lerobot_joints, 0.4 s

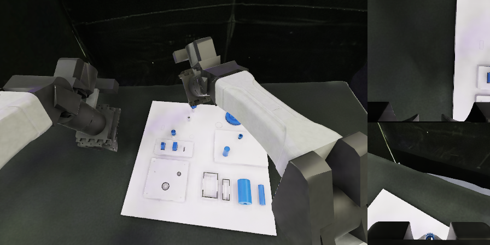R joints 17 140 127 -33 0 0, 583 -67 65, 65 20 -73, 30 -95 0, 12. L joints -9 118 102 -56 0 0, 425 179 86, 31 -5 -95, -17 -99 0, 35. Camera 182 -21 533, 57 -1 -82, -7 -100 -4
{"right_j1.pos": 17.4, "right_j2.pos": 140.3, "right_j3.pos": 126.5, "right_j4.pos": -32.8, "right_j5.pos": 0.0, "right_j6.pos": 0.1, "right_grip.pos": 16, "left_j1.pos": -9.3, "left_j2.pos": 117.9, "left_j3.pos": 102.3, "left_j4.pos": -56.1, "left_j5.pos": 0.3, "left_j6.pos": 0.2, "left_grip.pos": 47}

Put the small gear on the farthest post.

{"right_j1.pos": 17.4, "right_j2.pos": 141.7, "right_j3.pos": 126.9, "right_j4.pos": -33.5, "right_j5.pos": 0.3, "right_j6.pos": 1.2, "right_grip.pos": 0, "left_j1.pos": -9.3, "left_j2.pos": 117.9, "left_j3.pos": 102.3, "left_j4.pos": -56.1, "left_j5.pos": 0.3, "left_j6.pos": 0.2, "left_grip.pos": 47}
